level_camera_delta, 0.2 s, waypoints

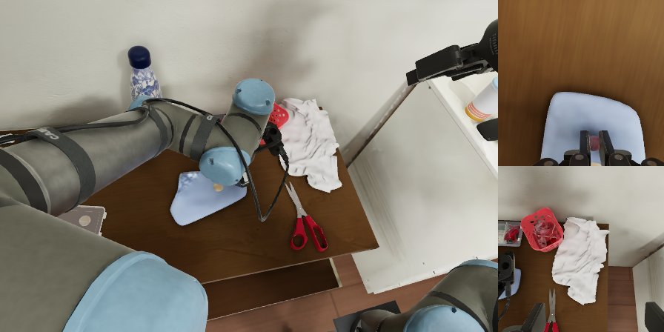R 350 317 394, -13 88 45, 96 0 28, 87. L 64 714 399, 0 100 0, 41 0 -91, 12. Camera 749, 12 84 52, 99 -15 0

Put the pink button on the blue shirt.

L501506500500500500488
